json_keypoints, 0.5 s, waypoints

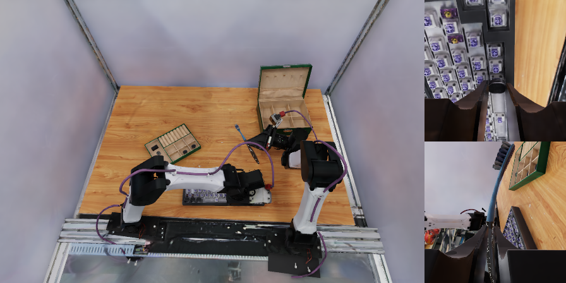R 353 -115 134, 21 98 3, 29 -4 -96, 9. L 136 -80 41, 8 -27 -96, -100 -5 -6, 19. Camera -146 -47 954, 50 9 -86, 13 -99 -3
{"right": {"points": [328.2, -232.0, 130.9, 349.3, -114.2, 147.7, 357.6, -115.3, 120.4]}, "left": {"points": [126.5, -47.5, 156.5, 116.0, -80.8, 40.1, 155.1, -78.8, 42.6]}}

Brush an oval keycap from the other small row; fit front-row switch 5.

{"right": {"points": [328.9, -233.8, 130.1, 351.9, -116.3, 142.8, 357.8, -117.1, 123.7]}, "left": {"points": [131.0, -41.5, 189.0, 113.3, -74.8, 71.9, 167.2, -69.4, 74.8]}}
